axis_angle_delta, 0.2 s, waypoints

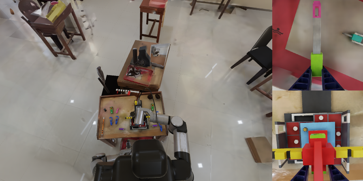R 412 -4 152, 27 0 -96, 0 -100 0, 31. L 158 97 -165, 22 1 -97, 17 -99 3, 17. Camera 51 19 1338, 50 -1 -87, -4 -100 -2

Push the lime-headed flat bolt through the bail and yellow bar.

right position: -0.5 0.0 1.8; rotation: -0.83 0.44 0.34 0.3; gripper: 3.2
left position: 0.0 0.0 0.0; rotation: 0.20 0.23 -0.95 0.1; gripper: 0.0
